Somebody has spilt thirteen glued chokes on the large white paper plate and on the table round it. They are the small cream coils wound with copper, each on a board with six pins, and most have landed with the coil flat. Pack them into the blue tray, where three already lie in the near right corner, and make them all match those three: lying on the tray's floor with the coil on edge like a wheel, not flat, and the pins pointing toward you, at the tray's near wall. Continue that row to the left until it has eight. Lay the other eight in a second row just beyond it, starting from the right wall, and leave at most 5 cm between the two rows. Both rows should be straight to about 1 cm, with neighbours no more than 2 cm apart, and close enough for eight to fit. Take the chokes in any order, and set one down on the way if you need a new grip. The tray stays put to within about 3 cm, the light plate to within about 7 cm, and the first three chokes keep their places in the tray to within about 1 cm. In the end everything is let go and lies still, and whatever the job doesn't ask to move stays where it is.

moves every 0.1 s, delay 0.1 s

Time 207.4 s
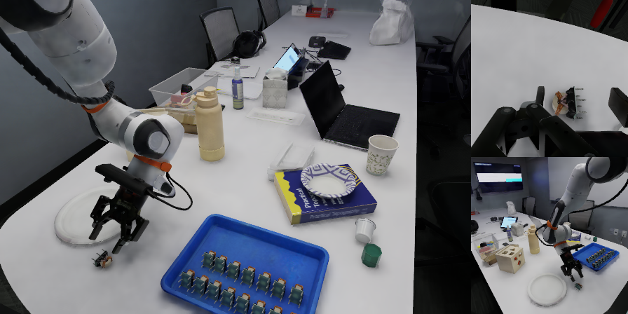C534 R414648373453560435413481546069e423507355

R494525493
R497519496
R499515499
R500512501
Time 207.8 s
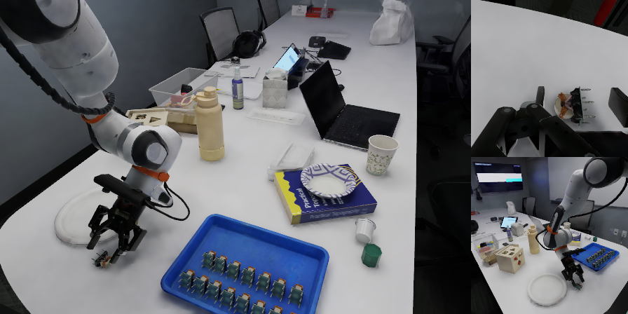C534 R412653371453558434413482546069e423510356

R500511502502498499500
R500511502502498499500
R500510501
R500508500502499500460
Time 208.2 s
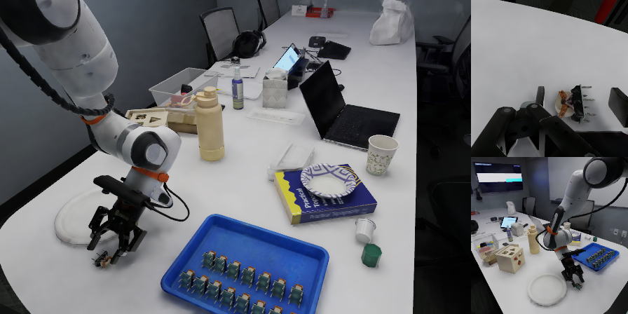C534 R412654371454560434413482546069e423511357

R501505500501499501460
R501502500501499501460
R502500500500500501460
R502499501500500500460
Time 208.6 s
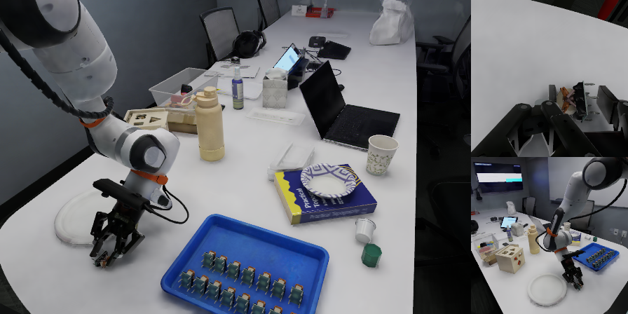C534 R412656371454560435412481544041e422512357

R502499500500500500460
R501486495499500500460
R500472490498500500460
R501462488
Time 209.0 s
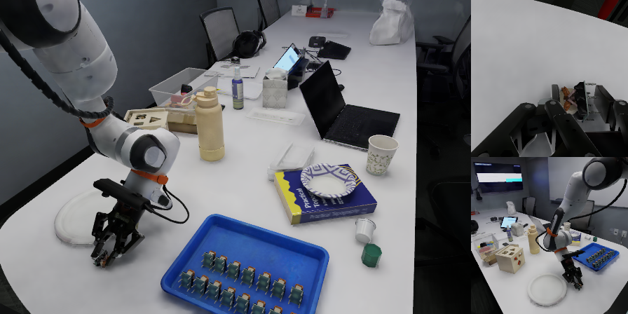C534 R412656371454560435412481544041e422511357

R502453486497499499490
R501452487497499499490
R501455487497499498490
R499471493499499499490
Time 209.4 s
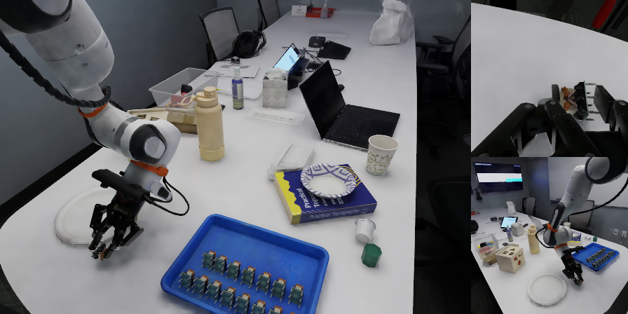C534 R413648371453560435413481545041e422506355

R498485498500499499490
R498492497
R498494495
R499495494
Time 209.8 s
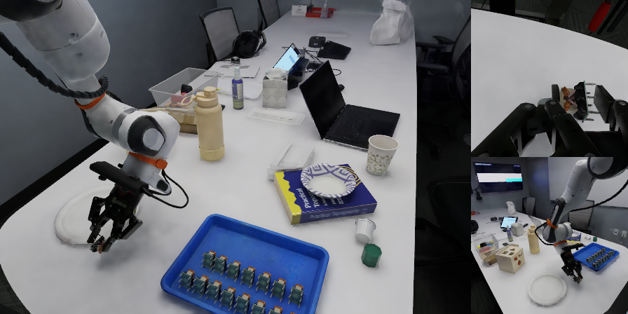C534 R413644373453560436413480545041e422503353

R499495494
R499495494
R499495494
R499495495
R500494495
R501494497
R501495498
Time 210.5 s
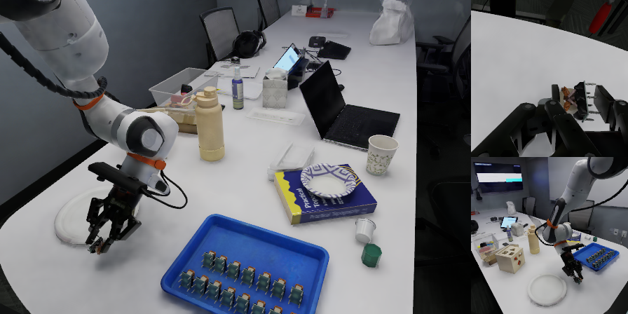C534 R412644371454560435412480544041e421503353

R501496499
R500497499
hold
hold
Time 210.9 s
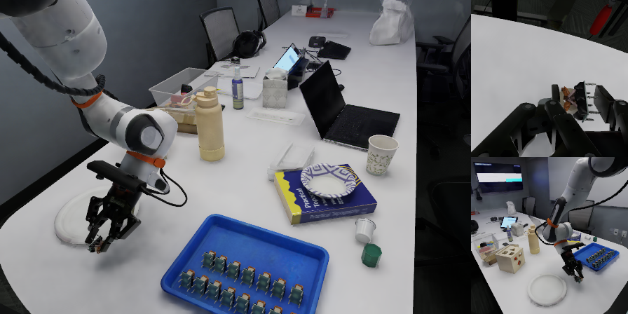C534 R413643371454560435412481544041e421502352

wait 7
R503498500504499502490
R506494499507498503490
R513486498515495507490
R519480497521492511490
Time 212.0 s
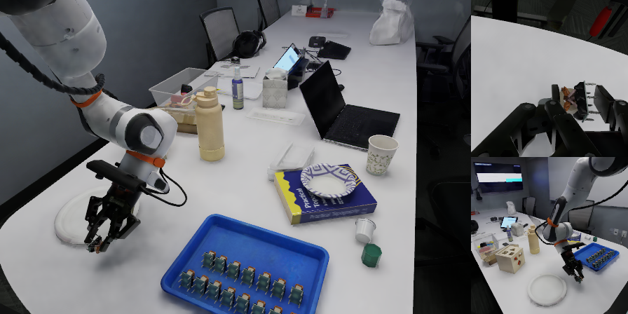C534 R413642371454561435412479543041e422500351

R528474499531489515490
R534471500537486518490
R542473502543483520490
R546476503547480520490
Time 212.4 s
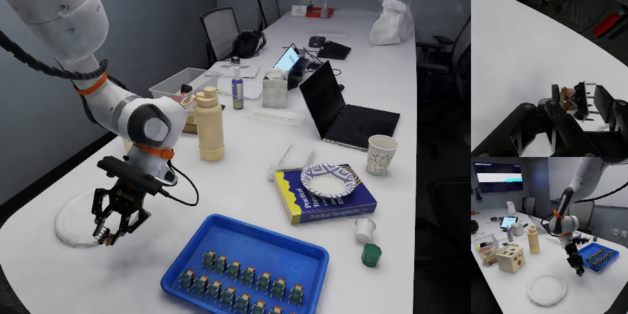C534 R423635371451571449413454520041e427490342

R549484505548479518490
R549491506549478516490
R549499508548477513490
R550504509548476511490
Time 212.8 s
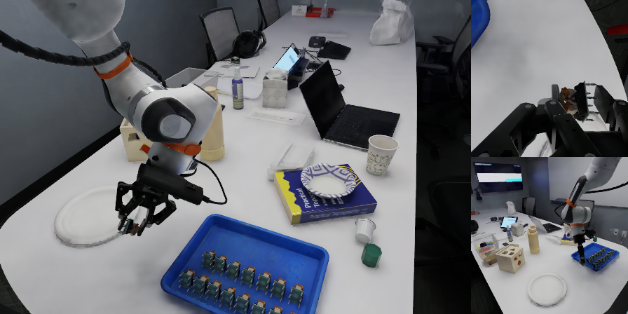C534 R439631372446579472424440476041e435482331

R552514511548476508490
R554521513548476506490
R554525514546477504490
R555529515545478502490
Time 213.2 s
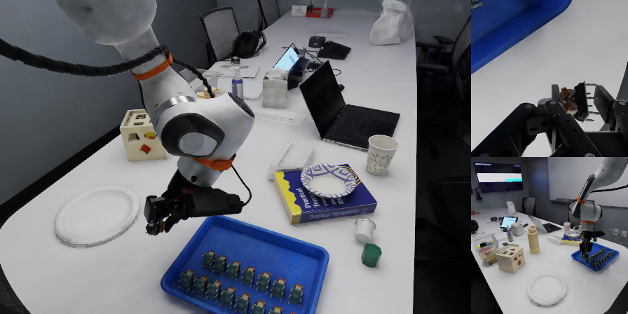C534 R454633373443582496440454435041e444482325

R550530515540481500490
R546530514535484498490
R536523507527488497490
R527516501521490497490
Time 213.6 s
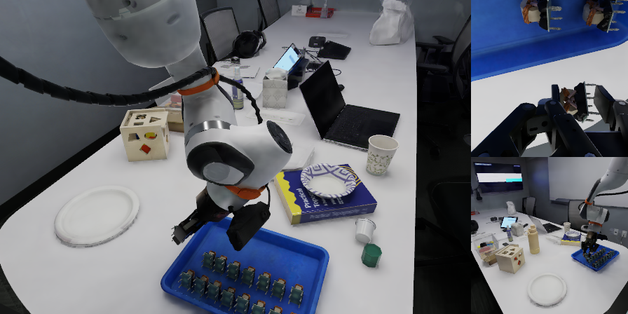C534 R466639373441580513454479414041e454486322

R518510502514494497490
R513507506510496498490e514507492
R509506509507498498490e512507494
R508507509506499498490
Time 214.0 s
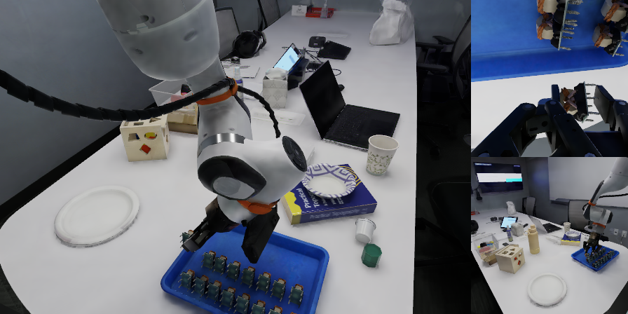C534 R469640371440579516458486410041e457488319

R509509506505499497490
R509510504504499497490
R508514504503499498490
R507517505
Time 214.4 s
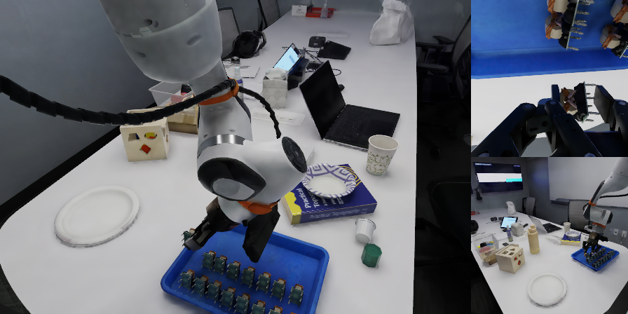C534 R470641372441579518458490410041e459489319

R507523505
R506527505e520523502
R506530504e522525501
R505530502
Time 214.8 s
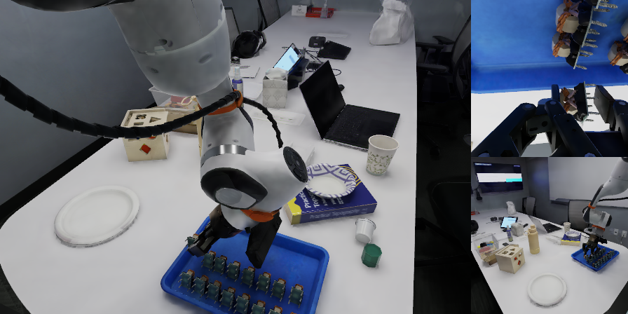C534 R471646373442579519459491409041e462493320

R505526500
R504521500
R502513500
R500507501
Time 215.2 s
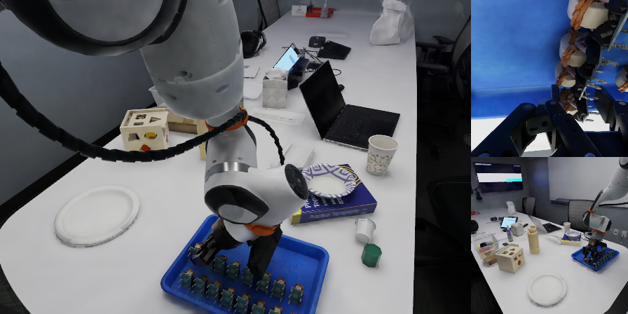C534 R472655373442579519458491410041e467499320

R500502501e506503494
Re505501493
hold
R502500498
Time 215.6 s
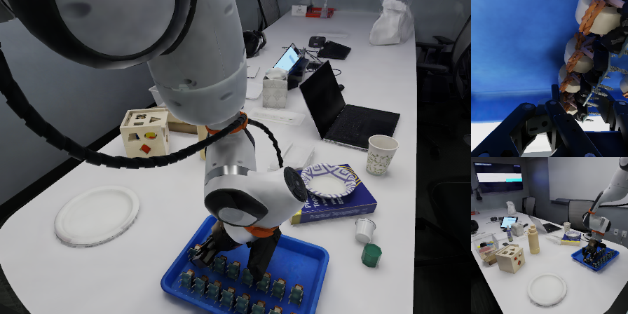C534 R472655373442579520459493409041e468500319

R501501498
hold
hold
R499500499498501500514
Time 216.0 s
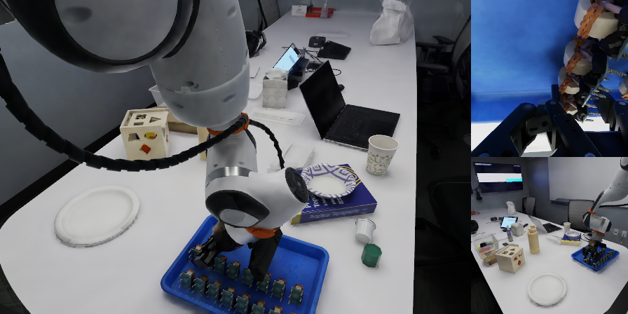C534 R472655373442579520459493409041e469500318

R500499499499501500513
R500499499499501500513
R500499499500500500506
hold
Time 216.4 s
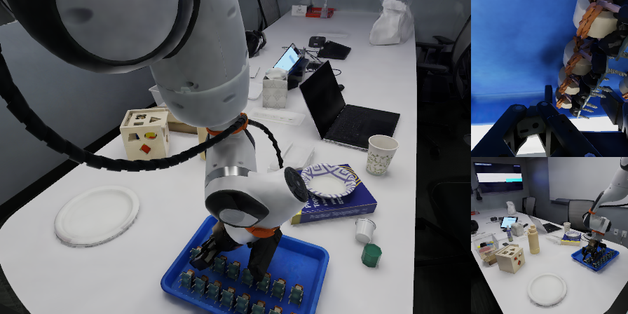C534 R472655373442579519458492409054e469500319

hold
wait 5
R499490497499500501500
R498481495498499502500
R500468495
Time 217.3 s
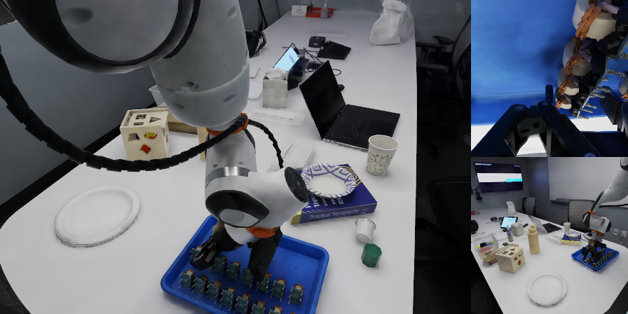C534 R472655373442579519459491409053e468499318

R501457496
R502446496
R502440495
R500440494498500501536
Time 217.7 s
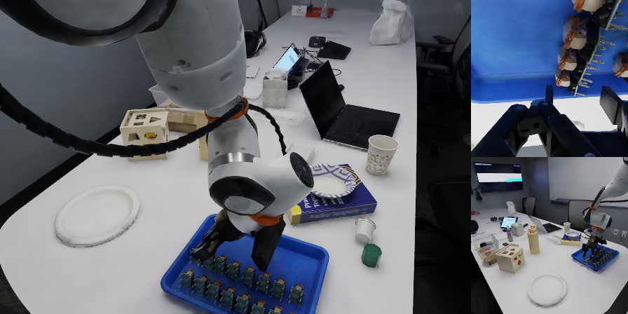C534 R474646373441579519459491409053e466495316

R498443494498500500536
R500456499499501500533
R502468505501501500524
R501480504501501501515
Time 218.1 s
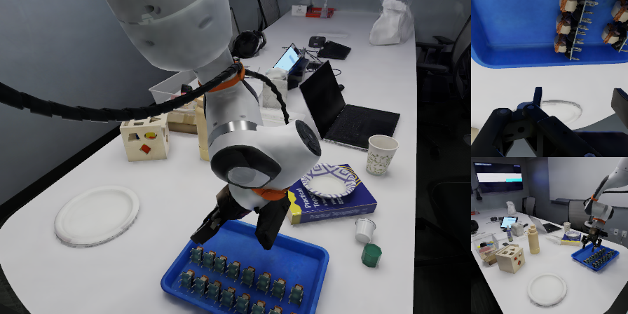C534 R476632374443580519459492409078e459486313

R498489503500501502506
R495493501
R495494501
R495494501
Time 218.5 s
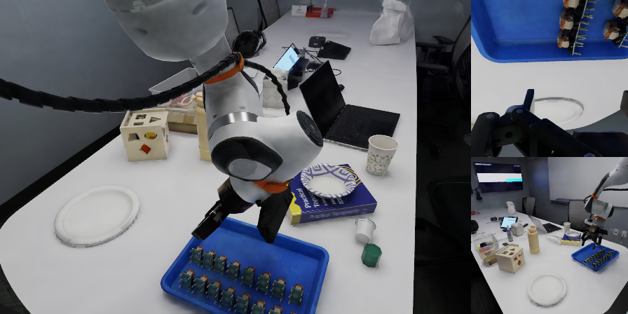C534 R477630375444580519458492409088e458484312

R495494501
R497494501
R499495502
R500496502
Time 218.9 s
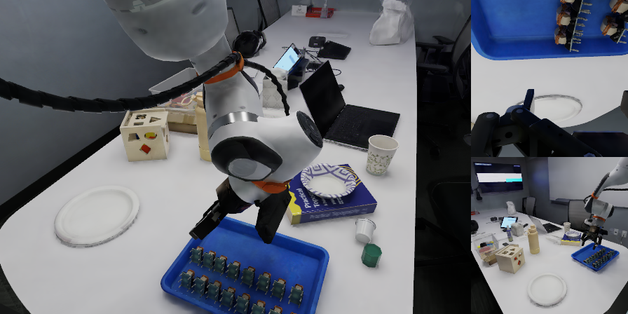C534 R475629374442579519459491409088e458484312

R501497502
R501498502
hold
hold
